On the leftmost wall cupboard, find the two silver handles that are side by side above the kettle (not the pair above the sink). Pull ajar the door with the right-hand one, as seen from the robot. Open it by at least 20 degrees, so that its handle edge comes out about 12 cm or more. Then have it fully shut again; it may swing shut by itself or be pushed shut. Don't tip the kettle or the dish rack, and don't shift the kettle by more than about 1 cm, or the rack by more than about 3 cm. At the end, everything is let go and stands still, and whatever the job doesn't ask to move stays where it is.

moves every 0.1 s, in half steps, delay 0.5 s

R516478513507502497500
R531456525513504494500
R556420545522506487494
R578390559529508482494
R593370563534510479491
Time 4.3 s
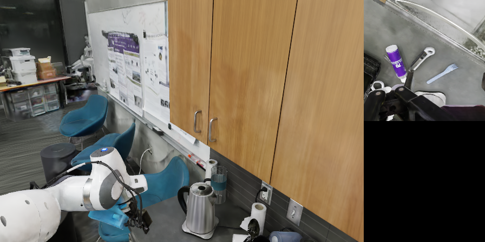C520 R461670426523597511414514548089e422586303

R597362564536512477500
R598360562536512475493
R596362561536512475500
R594362561536512475493
R591364563536514477500
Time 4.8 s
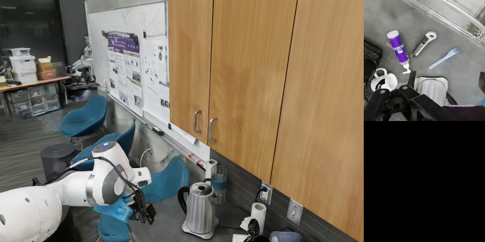C520 R467661433526594520415513551083e421586304

R591366565536514477493
R593368569536514479500
R594370575534512479493
R595374581533512481500
R596376588533512481493
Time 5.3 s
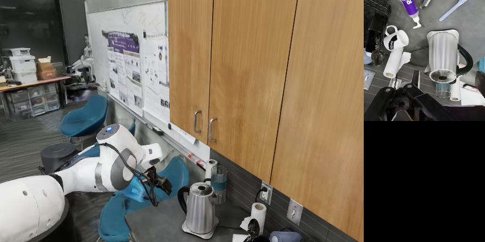C520 R484638445540583539420510559074e418586308

R595376590533512481500
R591378589533512483494
R588380586533510483500
R563414566524508488500
R539448547513504494500
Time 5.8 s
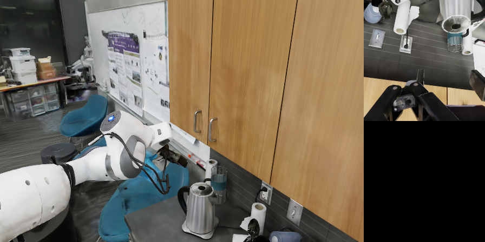C520 R501612456555564555426506567064e417584315

R517472531507502497500
R507480521
R503482517
R506484515
R506488513
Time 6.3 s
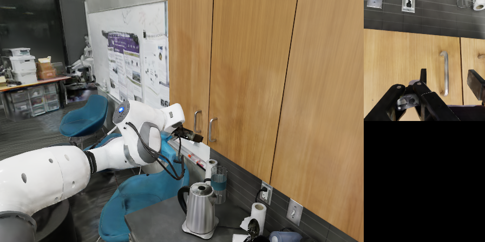C520 R515595467563549561430501572058e419581326

R509494509
R507498507
R505500505
hold
hold
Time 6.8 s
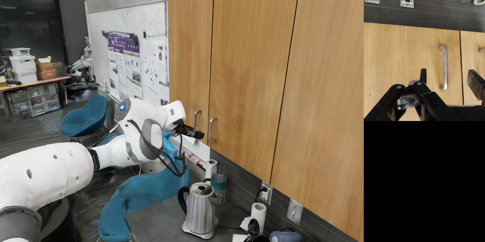C520 R515593469564547561430501572058e421580328

R496500497
R496500497
R496500497
R499500496
R499500496
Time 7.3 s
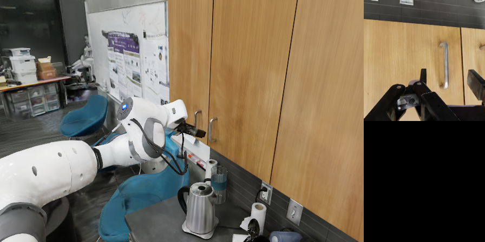C520 R516592470564547561430500572058e422579330

R499500496
R499500496
R515506519
R532514543
R548520566
R560524586
R556520582
R556518582501494504495
R557516578501494504495
R548512566502496502487
R540512557502496502491
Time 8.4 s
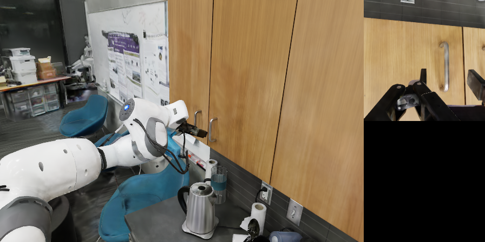C520 R519594474565546560431502573058e424579334

R526506542502496502488
R517504531502498502495
R507500521502498502460
R502500514500498500460
R500500512500498500460
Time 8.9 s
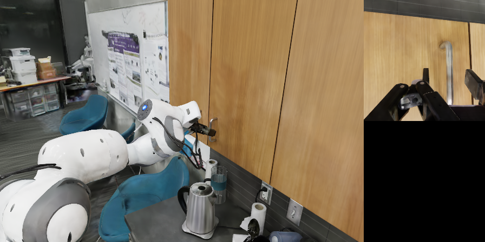C520 R530598486564547561431501572044e436577344

R500500510500498500475
R508502503500500502489
R508502503500500502489
R508502503500500502489
R506502503
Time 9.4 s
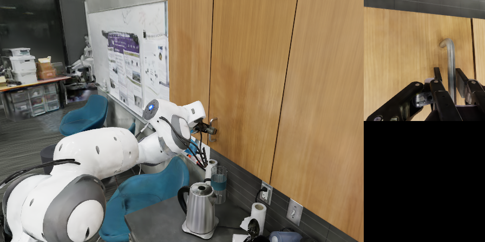C520 R531599489563546562430500571011e440577347

R506502503
R506502503
R506502503
R495502493498498502490
R482502483
R461502462498494502490
R441502438498490502490
R428502426500490500490
R417502406500492498490
R415502396500494498490
R420502392500494500490
R430502400
R441502408502496500490
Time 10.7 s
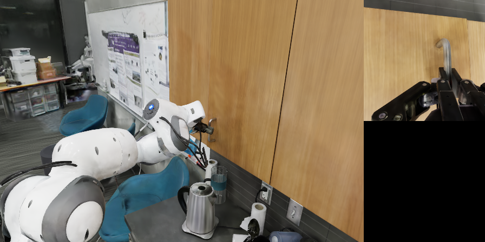C520 R529599488561547564428500569011e439577345

R454502418
R461502427502496500490
R468502434
R473502439
R475502441504496503490
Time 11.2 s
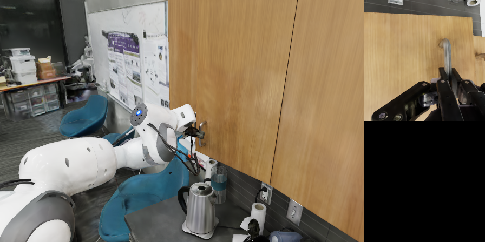C520 R518599477558547566424501565011e430577333

R478502446
R478502446
R478502444
R480502446
R483502451
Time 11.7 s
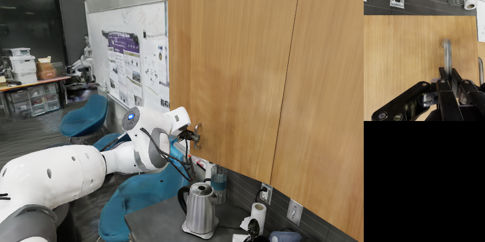C520 R515599472557547567423502564011e426578327

R485502455
R486502457
R488502460
R488502460
R490502462
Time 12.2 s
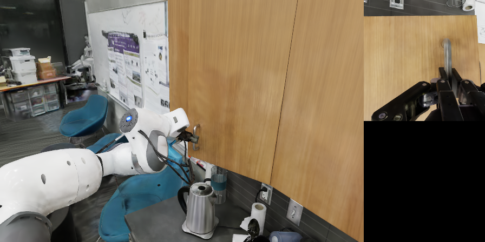C520 R513599469557547568423502563011e425579324

R493502469
R497502477
R504502488
R509502497
R510502504
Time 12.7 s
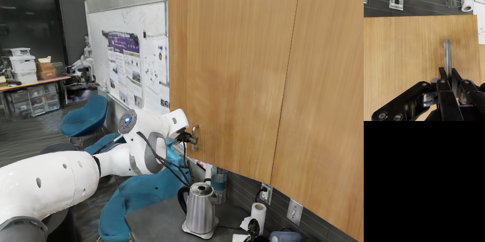C520 R512599466555547569422501562011e424580322

R511502506
R511502506
R511502506
R511502506
R511502506
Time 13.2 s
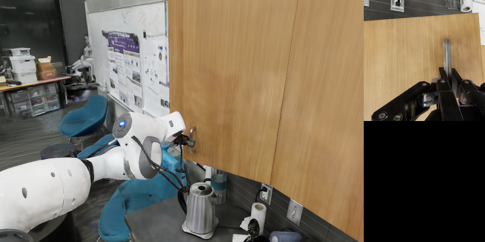C520 R510599463556546569422500563011e421581318

R511502506
R511502506
R511500506498500500540
R510500504498500500540
R508498501498500500540
R495496505498498500540
R474488498498496500540
R457480489498496500537
R455480489498496500523
R448476484498496500510
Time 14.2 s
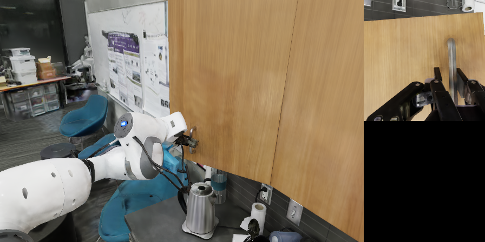C520 R513599461557546568423500564038e421581318

R446478482
R448482482
R450486482
R454488485
R457490487
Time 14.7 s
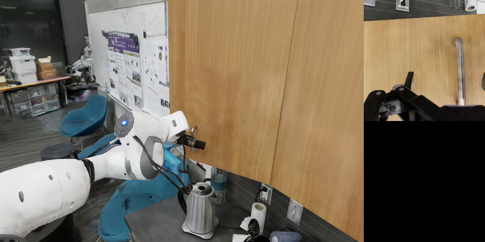C520 R512596459557546568423500564088e420582316

R459490490
R459492492
R460492494
R462494496
R465496501
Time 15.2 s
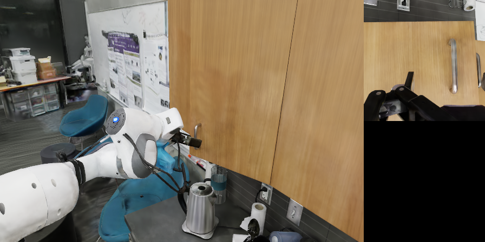C520 R509593455557546568423500564088e418584312

R469498503
R471500504
R471500506
R471500506
R473500504
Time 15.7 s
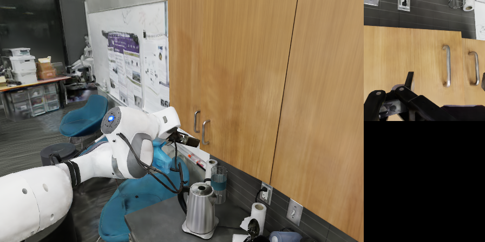C520 R507592453557546568423500564088e417585309

R482498501
R490500500
hold
hold
hold
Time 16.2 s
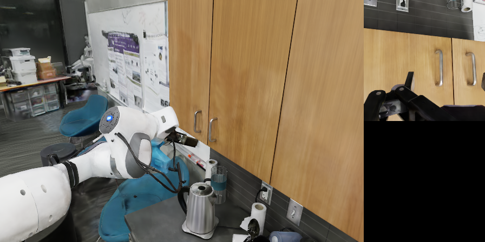C520 R504592453556547568422500563088e417586309

hold
hold
R504498503
R504498501
R504498501
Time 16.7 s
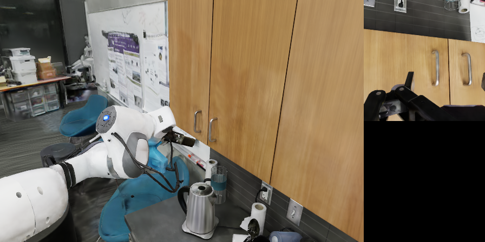C520 R503592453555547569422501563088e416586308

R504498501
R504498501
R504498501
R504498503
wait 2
R500498502
R500496502
R500496502
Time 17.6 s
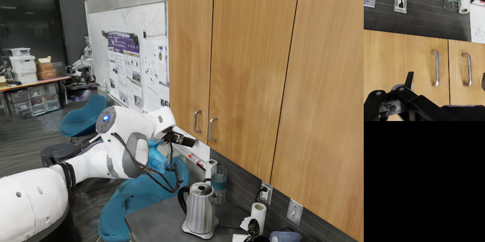C520 R503592453556547568422501563088e416586308

R500496502
R500496502
R500496502
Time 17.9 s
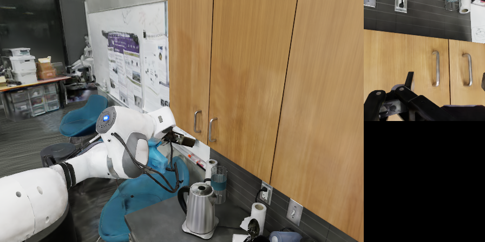C520 R503592453556547568422501563088e416586308

done
